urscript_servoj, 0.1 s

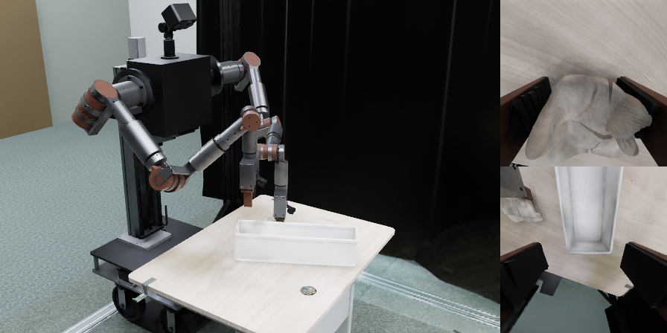R joints -41 80 71 -89 30 130 12, 472 -208 203, 0 0 -100, 44 -90 0, 72. L joints -136 -115 141 -40 -22 86 -91, 473 -7 24, 0 0 -100, 47 -88 0, 60. Camera 1332 -1479 874, -53 78 -34, 83 56 0
servoj([-0.7216, 1.3916, 1.2458, -1.5551, 0.5235, 2.2747, 0.2081]) # right
rq_move(0) # right
servoj([-2.3650, -2.0099, 2.4537, -0.7010, -0.3829, 1.5009, -1.5931]) # left
rq_move(44) # left

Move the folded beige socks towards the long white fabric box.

servoj([-2.3602, -2.0064, 2.4552, -0.7025, -0.3809, 1.5005, -1.5943]) # left
rq_move(47) # left
